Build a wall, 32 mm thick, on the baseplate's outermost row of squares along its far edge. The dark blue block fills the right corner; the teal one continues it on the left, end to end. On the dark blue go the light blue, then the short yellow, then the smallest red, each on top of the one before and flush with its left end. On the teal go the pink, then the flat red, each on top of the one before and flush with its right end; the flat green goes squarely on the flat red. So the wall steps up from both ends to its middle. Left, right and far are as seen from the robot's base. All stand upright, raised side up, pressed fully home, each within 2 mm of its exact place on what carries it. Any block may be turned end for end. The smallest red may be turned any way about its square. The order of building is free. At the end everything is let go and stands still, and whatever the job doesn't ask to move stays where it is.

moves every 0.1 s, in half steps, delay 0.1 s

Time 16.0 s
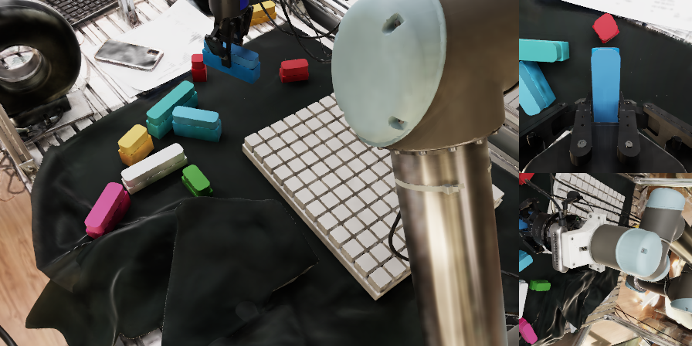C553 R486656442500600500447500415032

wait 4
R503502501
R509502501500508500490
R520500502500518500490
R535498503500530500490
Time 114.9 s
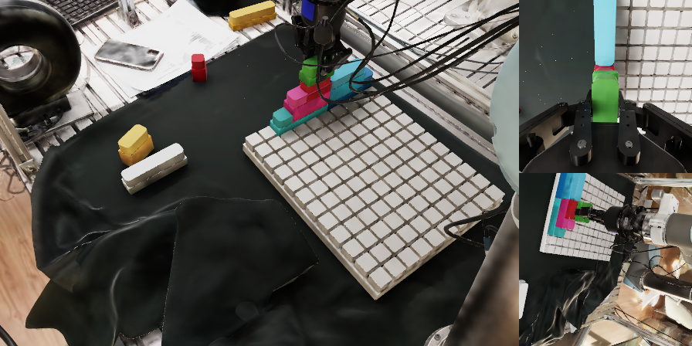C553 R527644416500600500443500582031

R498520501
R500518500
R500518500
R500518500
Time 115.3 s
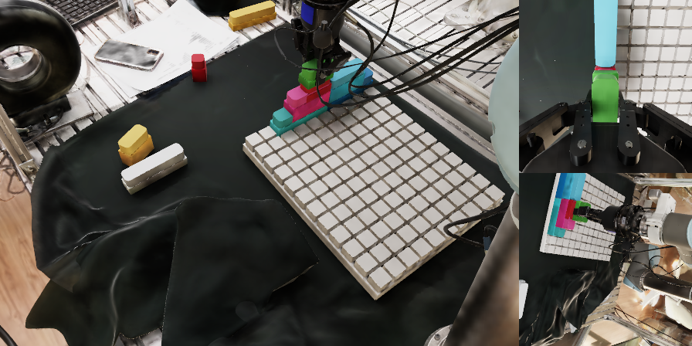C553 R527646417500600500443500582031

R500516500
R500514500
R500514500
R500514500
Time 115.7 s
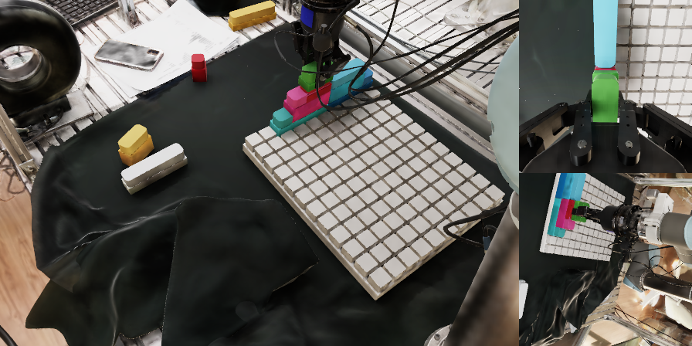C553 R527647416500600500443500582031

R500514500
R500514500
R500514500
R500514500
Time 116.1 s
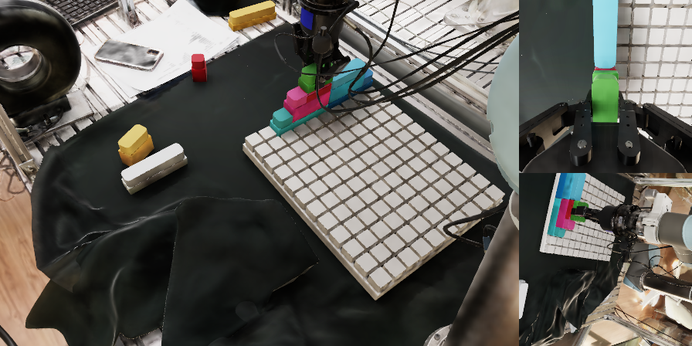C553 R527648416500600500443500582031

R500514500
R500512500
R500510500
R500508500
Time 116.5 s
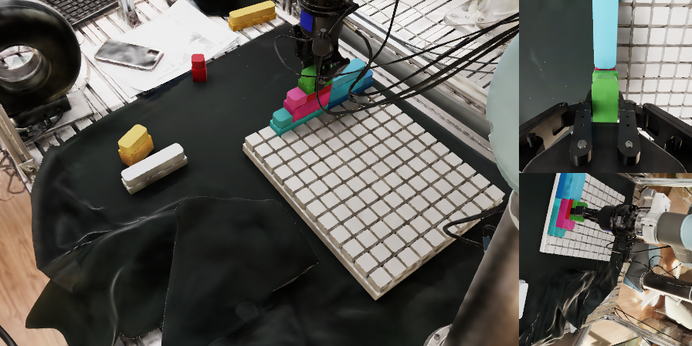C553 R527649416500600500443500582031

R500508500
R500506500
R500506500
R500506500
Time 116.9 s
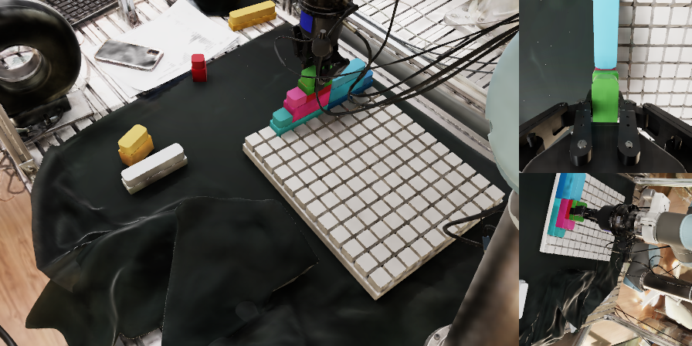C553 R527649417500600500443500582031

R499504498
R499504498
R499504498
R499504498
R499504498
R499504498
R499504498
R499504498500500500525
R499502498500500500525
R499502498500500500525
R501500497500500500525
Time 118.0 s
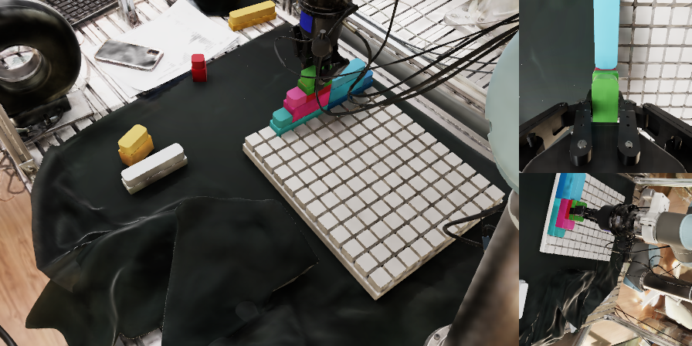C553 R527649417500600500443500582031

R501488497500500500525
R500472500500500500511
R500460500
R499450503
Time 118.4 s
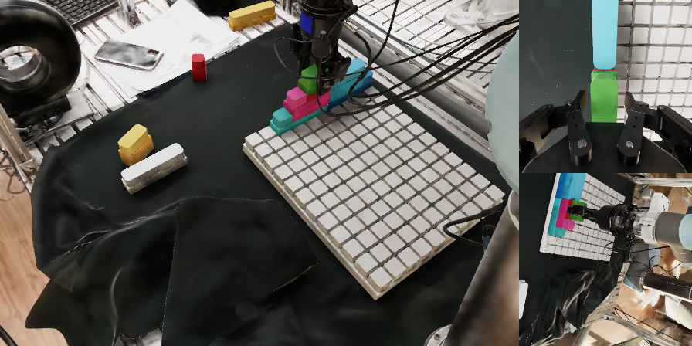C553 R527649416500600500443500582056

R500446500
R500452500
R500452500
R500450500
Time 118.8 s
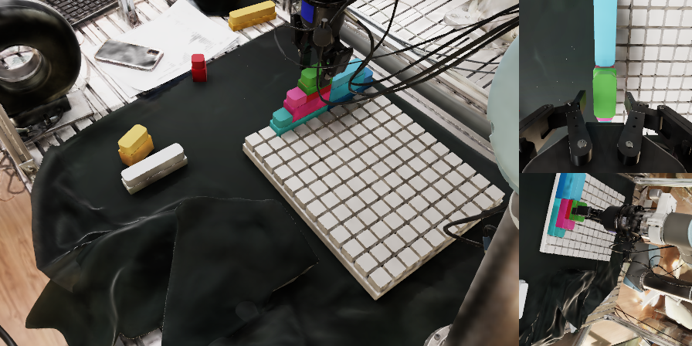C553 R527644416500600499443501582056

R500448500
R500444500
R500444500
R500450500
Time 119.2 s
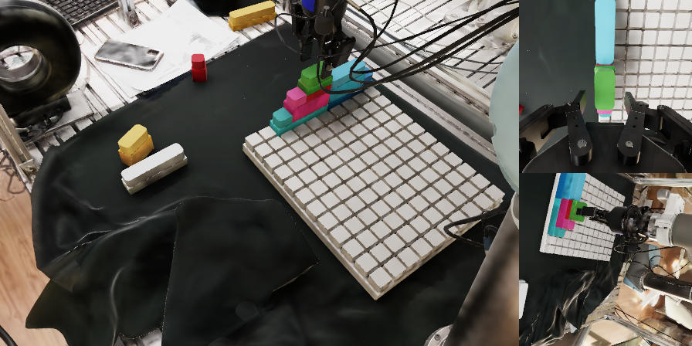C553 R527639416500600499443501582056

R500462500
R500474500
R500482500
R500488500
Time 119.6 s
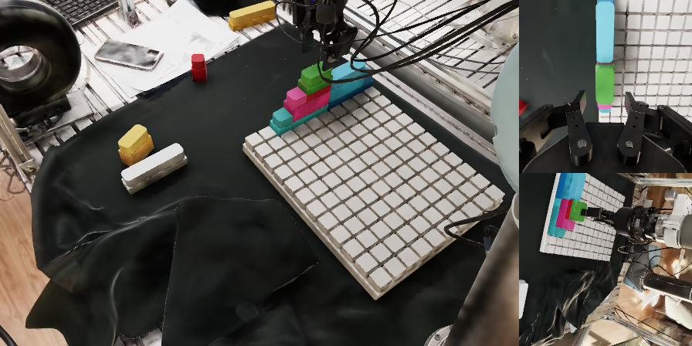C553 R527635416500600499443501582056

R500492500
R500494500
hold
hold
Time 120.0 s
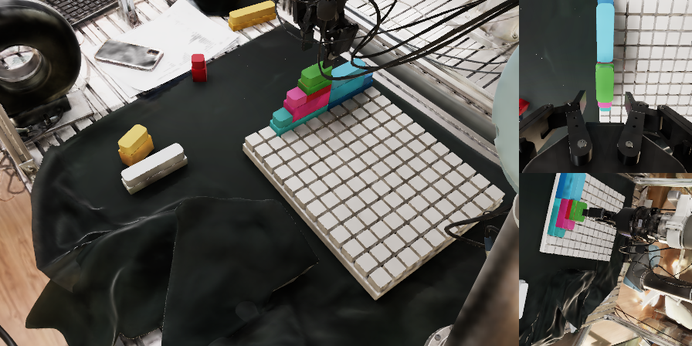C553 R527633416500600500443500582056

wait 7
R478508504500496500500
R416520508500488500500
R325540508500476500500
R224566497500462500500
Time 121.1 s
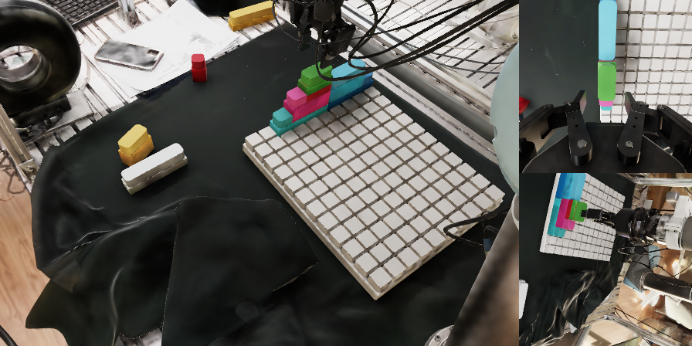C553 R524634417500600500441500581056

R256558492500466500500
R195582463500458500500
R269564464500468500500
R217586430500462500500
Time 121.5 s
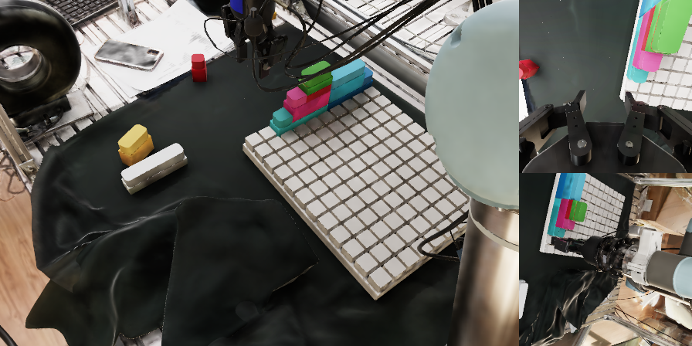C553 R493641416500600500430500571056

R284568440500472500500
R247586408500468500500
R310566425500476500500
R300574407500474500500
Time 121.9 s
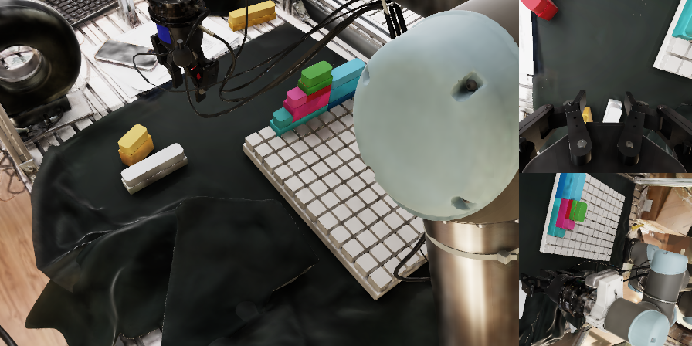C553 R464650409500600500421500561056

R330564414500478500500
R374550432500482500500
R418534453500488500500
R455518474500494500500
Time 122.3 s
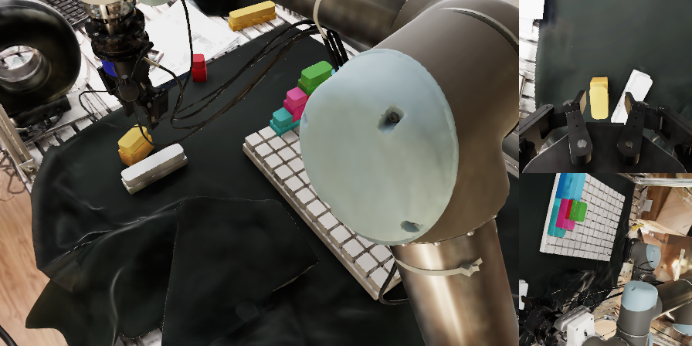C553 R444658399500600500416500554056

R476510487
R487504494
R493502498
hold
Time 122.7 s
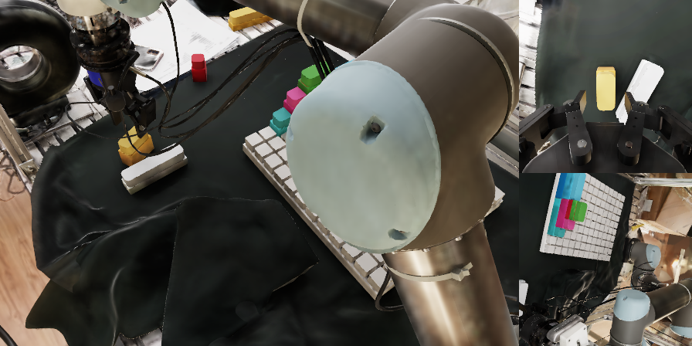C553 R440660397500600500414500552056

hold
R504498501
R504498501
R504500501
R504500501
R504500501
hold
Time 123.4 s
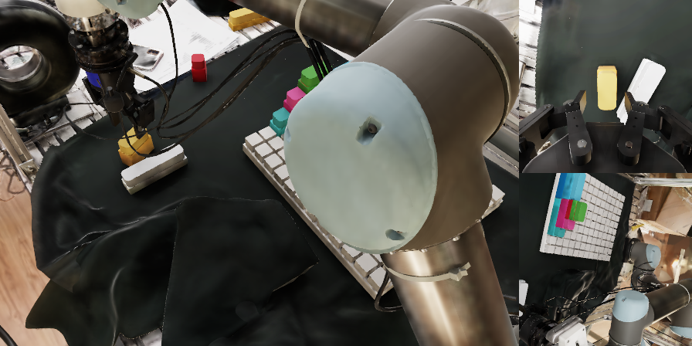C553 R439660397500600500415500552056

hold
R500496500
hold
hold
